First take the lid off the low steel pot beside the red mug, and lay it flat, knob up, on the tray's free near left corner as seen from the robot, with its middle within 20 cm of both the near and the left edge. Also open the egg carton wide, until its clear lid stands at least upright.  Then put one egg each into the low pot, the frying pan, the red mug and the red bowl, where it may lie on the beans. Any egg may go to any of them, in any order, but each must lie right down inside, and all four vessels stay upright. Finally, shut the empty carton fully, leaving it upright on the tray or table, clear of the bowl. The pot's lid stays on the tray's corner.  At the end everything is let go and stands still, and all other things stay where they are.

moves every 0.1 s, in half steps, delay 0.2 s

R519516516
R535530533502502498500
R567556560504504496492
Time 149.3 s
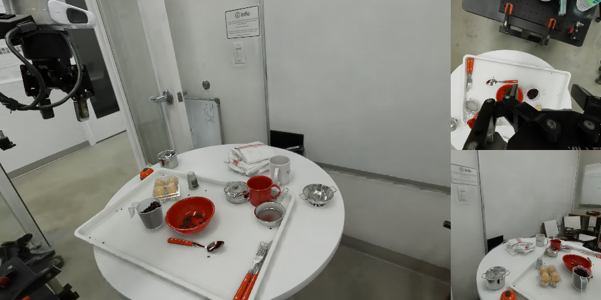C526 R412533368489599491405493531085e358446273

R592574580504504494492
R611588591502504494488
R620592598502504494494
R626594603502504494490
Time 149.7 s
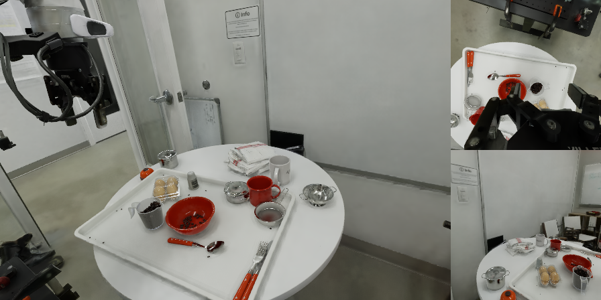C526 R419540376491599495406493533076e363444281

R626592603502502494495
R626590603502502494491
R626590605502502494495
R626590607502502494490
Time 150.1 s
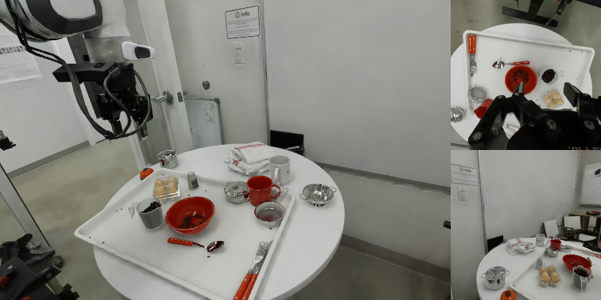C526 R435554390494600497407495536065e375444300

R624592608504502494494
R624592608504504494490
R623594610506504495494
R621594610506504495491
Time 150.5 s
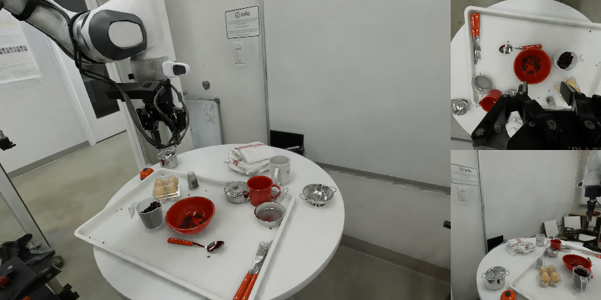C526 R451567404498600499407498538054e387449319

R621594612506504495495
R621596612506504495491
R623596612508504495494
R619604610508502495490
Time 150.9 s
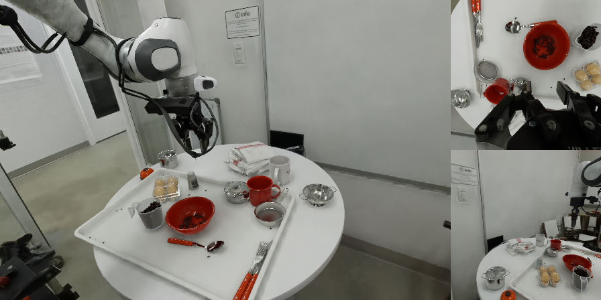C526 R467580417501600501408501540044e399461334

R616612606506502497495
R601614593506500497500
R585614583
R565598566
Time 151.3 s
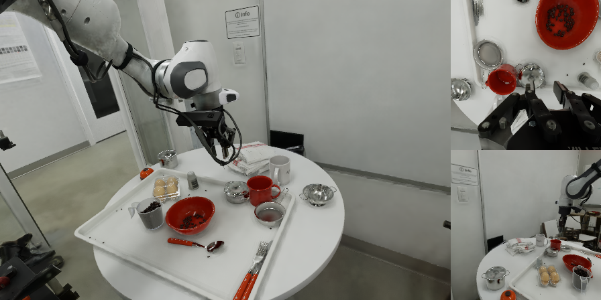C526 R482595431504600503409503542034e409478347

R550580554
R533546539
R520520526
R511502517
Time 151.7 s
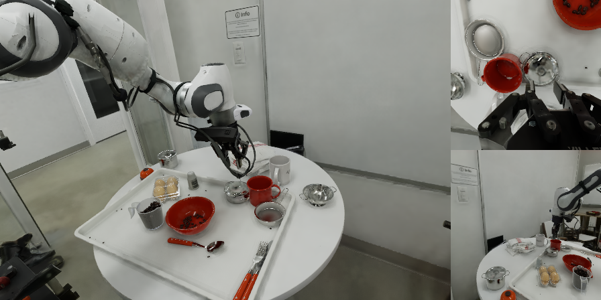C526 R490610438506600504410504543034e415494354

R505494510
R502494506
R500498502502500506500
hold
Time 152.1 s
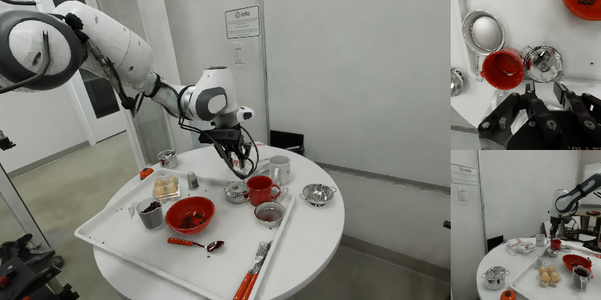C526 R493612441507600505410504542034e416499355

hold
hold
hold
hold
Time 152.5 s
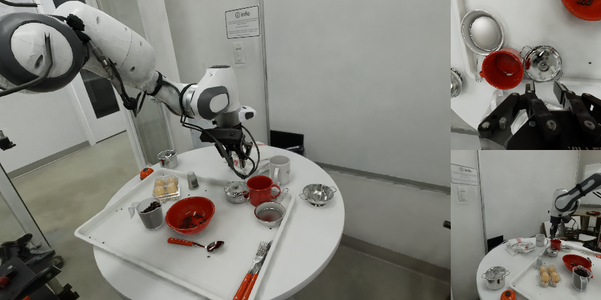C526 R493611441505600505410502543034e417499355

hold
hold
hold
hold
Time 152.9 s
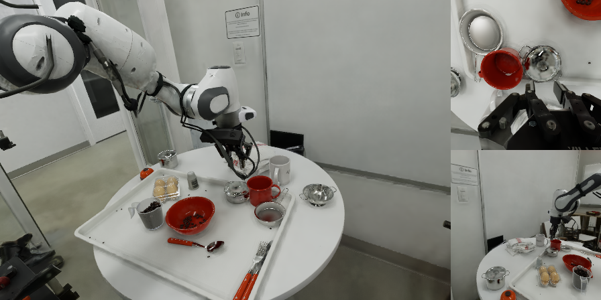C526 R493612441504600505409502542034e417500355

R494516498498514502500
R490532497498528502500
R488550495498544504500
R488564495496554504500
R492564497496548500500
R498562500496540498500
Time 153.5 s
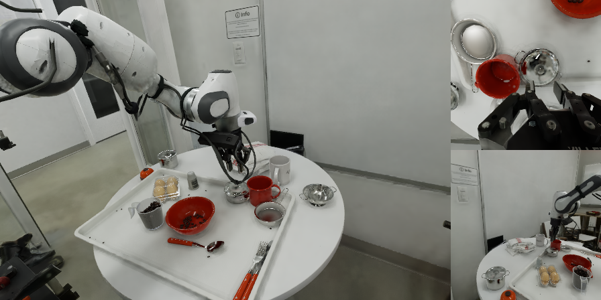C526 R490616440501600505416498554034e417502355

R502554504496528496500
R507550507498518494500
R511546507499512492500
R513546507499508492500
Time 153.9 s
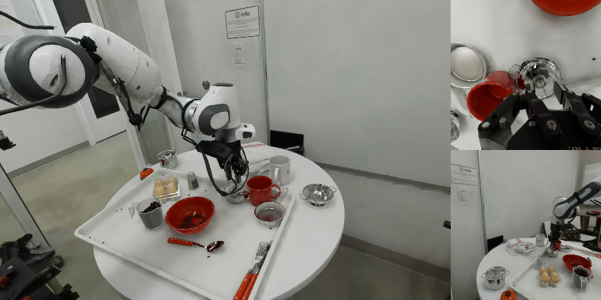C526 R488625439499600503426497568034e418507357

R515532509501506490500
R515520509501506490500
R513508509501506490500
R513502507501504492500
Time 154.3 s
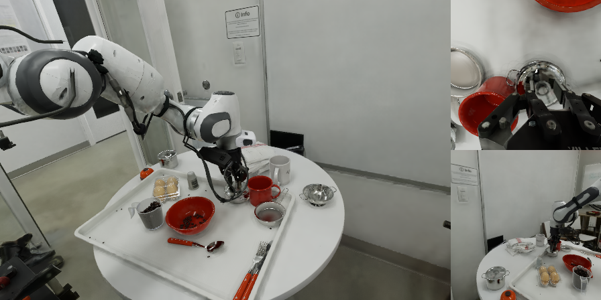C526 R488631439498600502428497569034e418512357

R513500507501504492500
R512502505501504492500
R508504505501504492466
R504504502498502494466
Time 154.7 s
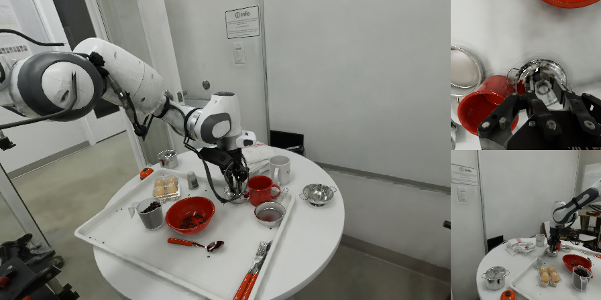C526 R489631439499600503428498570034e418513358

R500504500498502498469
R500502498500500500478
R500502498500500500485
R500502496500500500485
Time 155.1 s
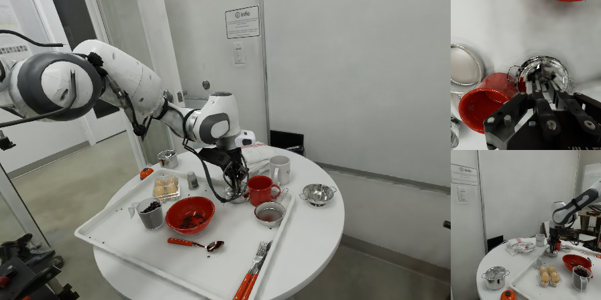C526 R489631440503600502429500571015e417513359

R500502496500500500485
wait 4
R498484498
R496466498
R482436503
R465408505
R428382502500502502490
R392368495
R352394474496510504490
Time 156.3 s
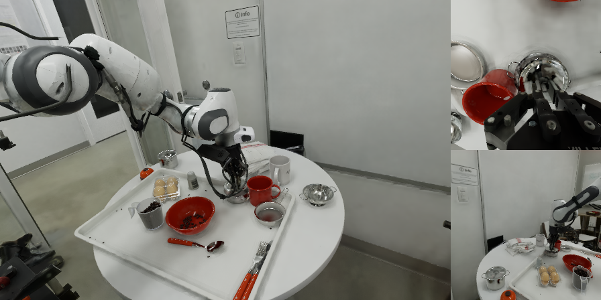C526 R489626442503600504429500571015e415508358

R325424454496516502490
R311454434496522502490
R306470424496524502490
R306472420498524502490
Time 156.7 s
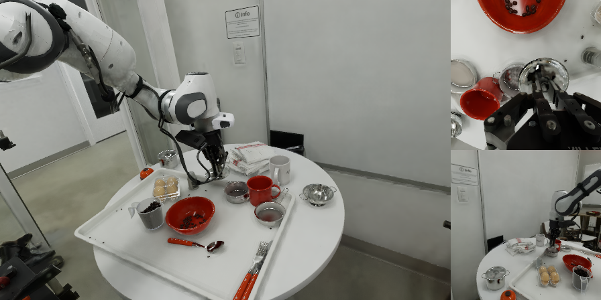C526 R471614443503600504433499575015e406491358

R310470422498526502490
R314466424500526502490
R315464429500526502490
R317464433500526502490
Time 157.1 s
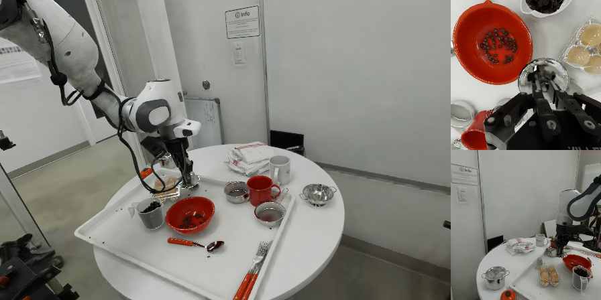C526 R444615435503600502444500583015e393477355

R317466435500524502490
R319468437502524500490
R320468439502524500490
R322470441502526500490
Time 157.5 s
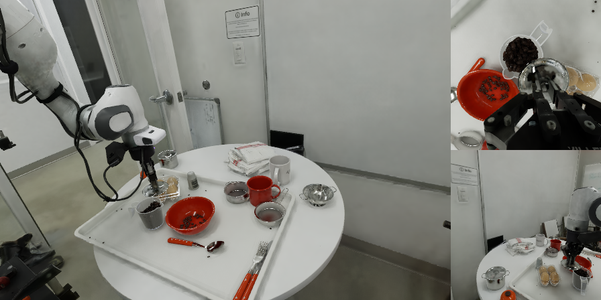C526 R417614427503600501455501589015e381468351

R324472441502526502490
R346498449502522502490
R367526455500518502490
R414562469500512500490
